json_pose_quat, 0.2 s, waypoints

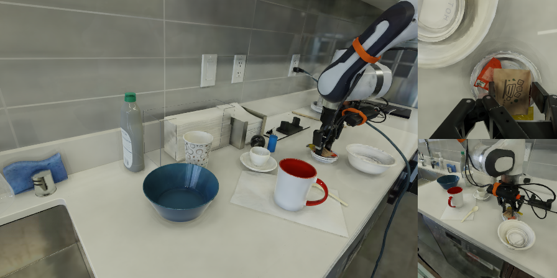R 484 -298 36, -2 -10 -100, 13 99 -10, 51. Camera 220 506 393, 67 -61 -43, -64 -76 8
{"arm": {"position": [0.484, -0.298, 0.036], "rotation": [0.004, -0.067, -0.997, 0.050], "gripper": 0.051}}

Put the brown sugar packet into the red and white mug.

{"arm": {"rotation": [0.004, -0.066, -0.997, 0.050], "gripper": 0.048}}
